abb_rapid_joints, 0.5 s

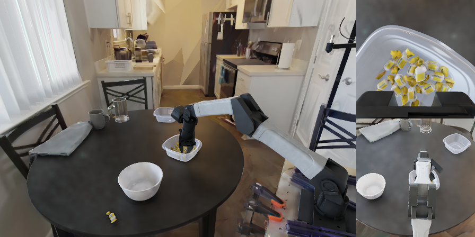R joints -10 159 139 -54 8 48, 553 -94 18, 25 -19 -95, -85 -52 -12, 18. Camera 134 573 560, 52 -75 -41, -83 -56 0
MoveAbsJ [-10.4,159.3,139.4,-53.5,8.2,47.8], vmax, fine, tool0;
g_MoveTo 17.9;

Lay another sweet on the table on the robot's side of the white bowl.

MoveAbsJ [-10.4,159.7,140.4,-54.1,8.2,47.8], vmax, fine, tool0;
g_MoveTo 4.1;
